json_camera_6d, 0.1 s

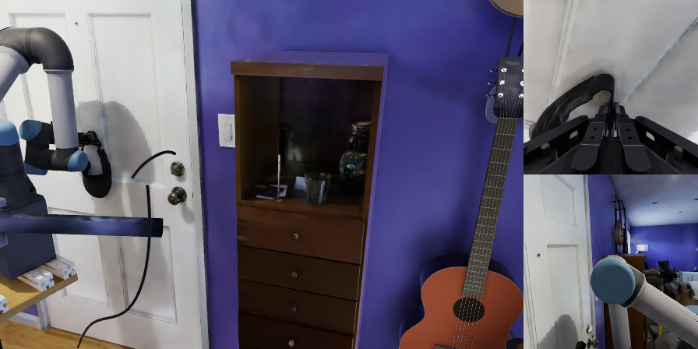R -693 -134 1743, 46 8 89, 85 -34 -40, 6. Camera 493, 0 -94 -35
{"arm": {"position": [-0.693, -0.134, 1.743], "rotation": [-0.264, -0.938, 0.224, 0.850, -0.336, -0.405], "gripper": 0.006}}

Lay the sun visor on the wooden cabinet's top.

{"arm": {"position": [-0.694, -0.143, 1.738], "rotation": [-0.264, -0.940, 0.217, 0.850, -0.333, -0.407], "gripper": 0.000}}
